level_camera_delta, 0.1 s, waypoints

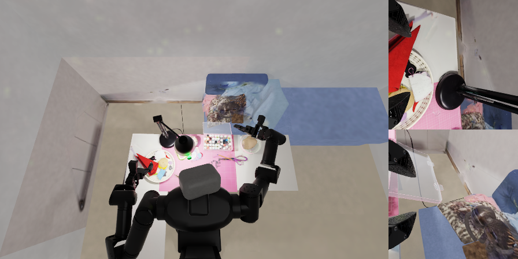R 330 1317 465, -53 73 44, 76 64 -13, 60. L -367 1234 186, 9 71 70, 99 0 -12, 91. Camera 1394, -1 95 32, 100 1 0

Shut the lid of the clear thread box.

R492508519497515507504 L500501501500500500499
